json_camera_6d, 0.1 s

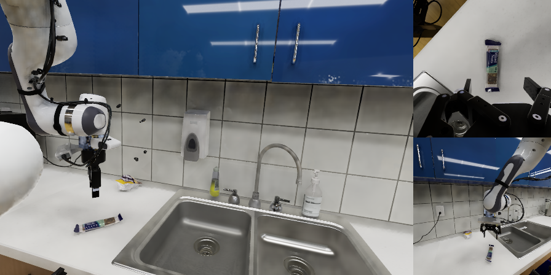R -407 198 710, -8 98 16, -57 -17 81, 88. Camera 487, 6 -98 -17
{"arm": {"position": [-0.407, 0.198, 0.710], "rotation": [-0.821, 0.024, -0.570, -0.565, -0.173, 0.807], "gripper": 0.088}}

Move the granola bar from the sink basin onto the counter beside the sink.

{"arm": {"position": [-0.405, 0.198, 0.707], "rotation": [-0.826, 0.038, -0.563, -0.560, -0.176, 0.810], "gripper": 0.088}}
